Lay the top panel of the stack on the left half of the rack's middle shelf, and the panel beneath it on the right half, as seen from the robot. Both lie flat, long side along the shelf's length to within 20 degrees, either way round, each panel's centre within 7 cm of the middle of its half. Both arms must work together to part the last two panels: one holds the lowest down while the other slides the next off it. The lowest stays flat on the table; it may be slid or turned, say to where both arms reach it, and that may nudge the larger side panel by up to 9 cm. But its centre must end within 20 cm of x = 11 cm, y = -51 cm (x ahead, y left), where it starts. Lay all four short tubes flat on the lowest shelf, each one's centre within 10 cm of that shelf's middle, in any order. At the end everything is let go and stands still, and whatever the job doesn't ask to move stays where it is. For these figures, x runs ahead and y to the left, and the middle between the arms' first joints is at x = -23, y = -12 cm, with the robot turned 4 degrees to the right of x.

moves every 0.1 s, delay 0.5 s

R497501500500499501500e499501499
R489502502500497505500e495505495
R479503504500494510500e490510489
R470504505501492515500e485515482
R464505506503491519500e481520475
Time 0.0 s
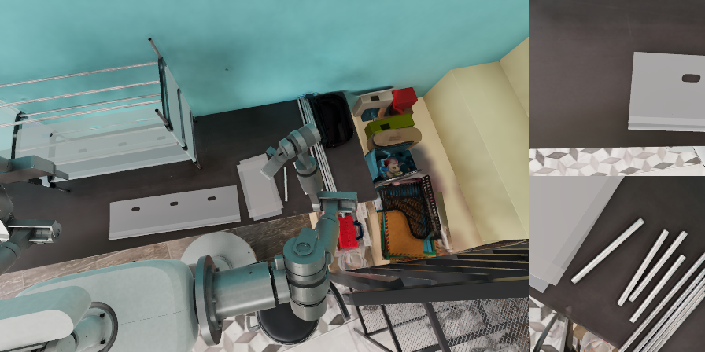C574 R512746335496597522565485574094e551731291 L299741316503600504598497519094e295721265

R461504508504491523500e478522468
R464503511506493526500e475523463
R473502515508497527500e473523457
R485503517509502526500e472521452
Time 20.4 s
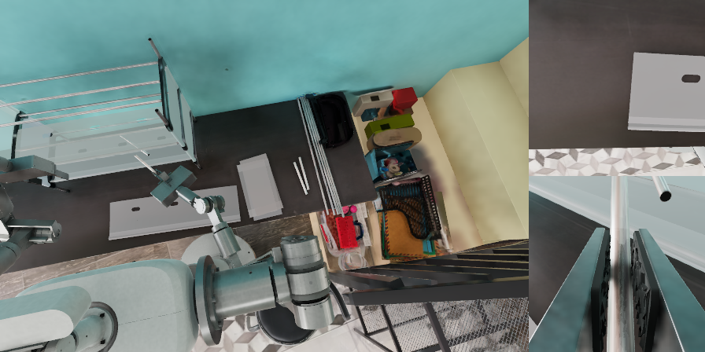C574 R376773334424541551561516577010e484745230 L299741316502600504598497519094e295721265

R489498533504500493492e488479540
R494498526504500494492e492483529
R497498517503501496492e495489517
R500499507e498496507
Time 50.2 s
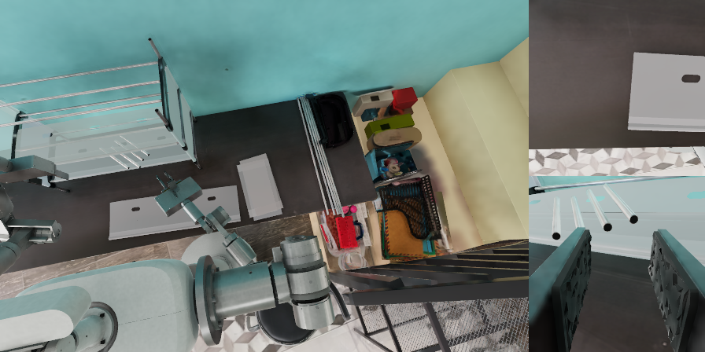C574 R391768328433521571574528561028e506751223 L299741316502600504598497519094e295721265

hold
R509504501499502499500e500499494
R530515501498506499500e505496480
R560528500497512498500e511491463
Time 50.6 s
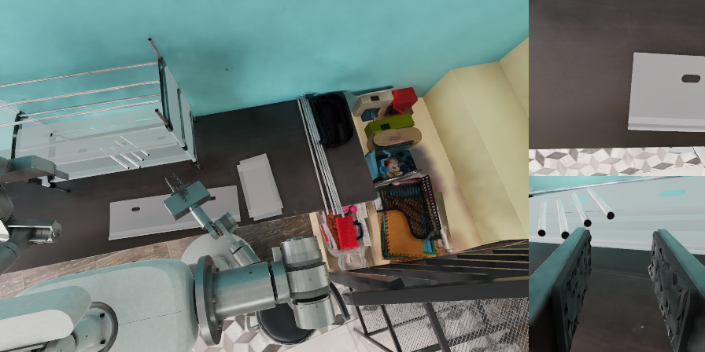C574 R398769326435520574576528559028e510751216 L299741316502600504598497519094e295721265

R589541494496516496500e517485447
R612549484496518492500e521477438
R630552471495520490500e524469433
R638547457496519486500e523461432
R637537447497515482500e523456436
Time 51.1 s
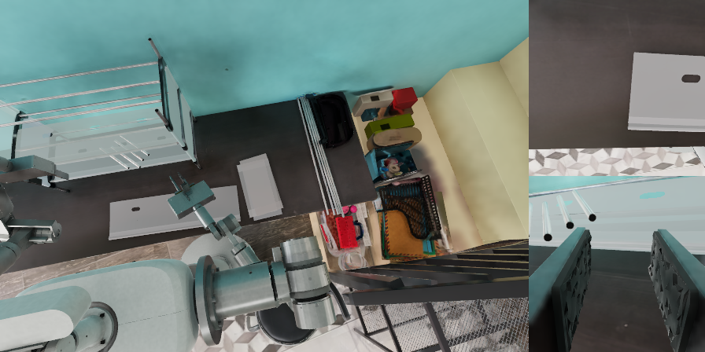C574 R406772328441521578580528553028e512749211 L299741316502600504598497519094e295721265

R627526443497511482500e522455445
R608515446497508483500e519458456
R581506455498505486500e514466468
R547501473499503492500e509479481
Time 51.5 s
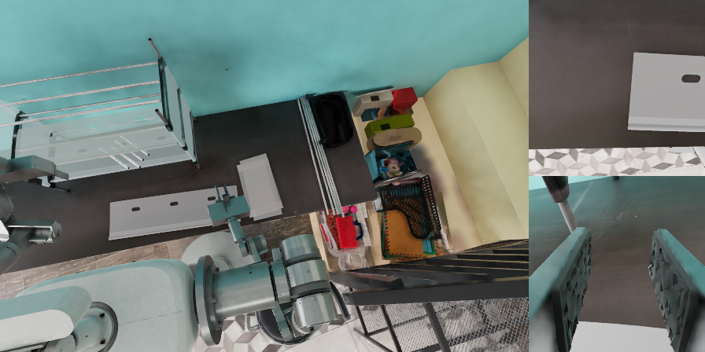C574 R455791320467531589594520528028e520739187 L299741316502600504598497519094e295721265

R518500489499501497500e504492493
R504500498
hold
hold
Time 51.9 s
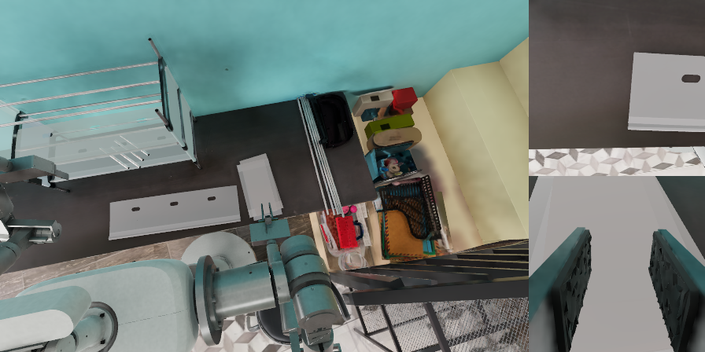C574 R504801299489539591599497513028e529723166 L299741316502600504598497519094e295721265

hold
R500506498
R499512497
R500514497
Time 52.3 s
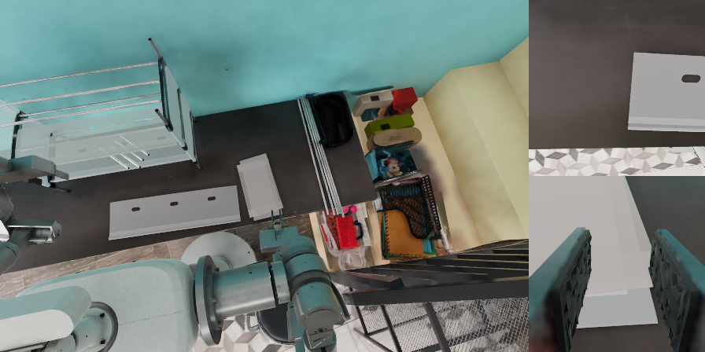C574 R512801294493541591599492512028e531718161 L299741316502600504598497519094e295721265

R500513497
R500514497
R499511498
R499511500
R500513500
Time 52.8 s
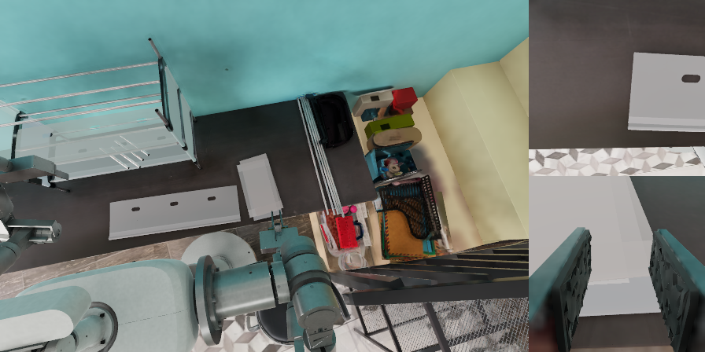C574 R512804293493541591599492511028e530719162 L299741316502600504598497519094e295721265

R501509501
R495503498
R489501495
R486501494
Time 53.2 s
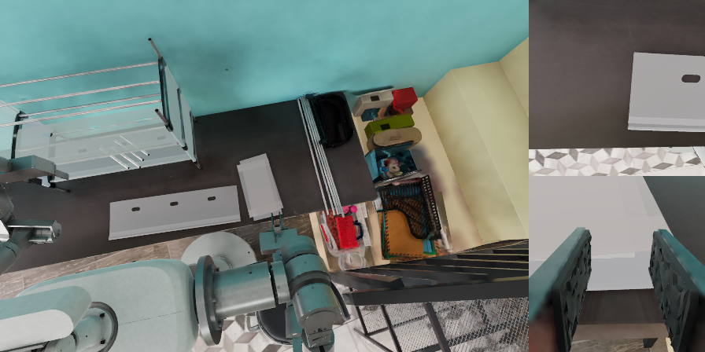C574 R512809292493541591599492511028e529721164 L299741316502600504598497519094e295721265

R487501494
R490501495
R489500495
R487500494
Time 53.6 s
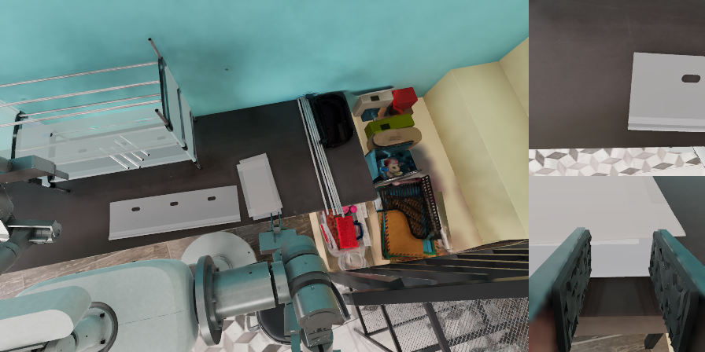C574 R510811292493540591599492511028e526722165 L299741316502600504598497519094e295721265

R487500493
R487500494
R489500496
R495500498
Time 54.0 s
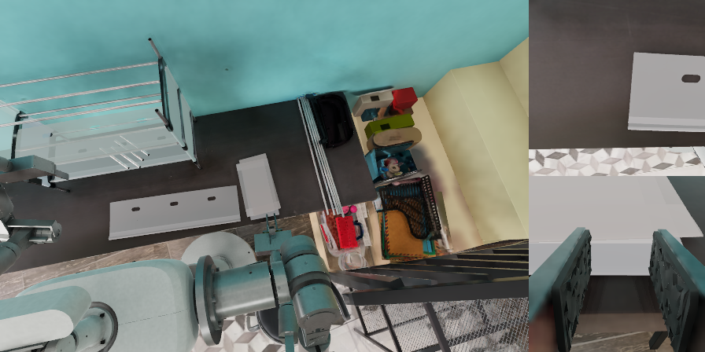C574 R506811291493540591599492511028e522722164 L299741316502600504598497519094e295721265

hold
R500494500
R500488500
R500486499
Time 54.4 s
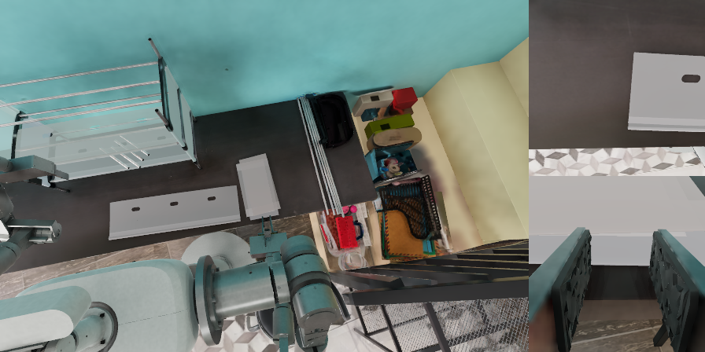C574 R500812288493540591599492511028e518721163 L299741316502600504598497519094e295721265

R500486499
R499486500
R499486500
R500486499
